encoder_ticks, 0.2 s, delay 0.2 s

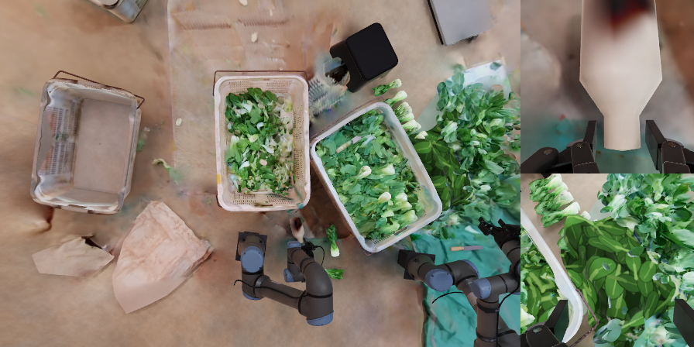R joints -71 -54 -112 -76 82 15, 376 -543 619, 50 1 -87, 1 -100 -1, 88. L joints -170 -131 -147 2 116 -104, 33 189 45, 42 16 -89, 37 -93 0, 44. Camera 565 617 2193, -7 -6 -100, 13 -99 5
1238,1439,774,1185,2978,2224,88,109,554,380,2066,3370,862,44

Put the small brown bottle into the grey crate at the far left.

1238,1439,774,1185,2978,2224,88,83,717,378,1893,3367,834,4
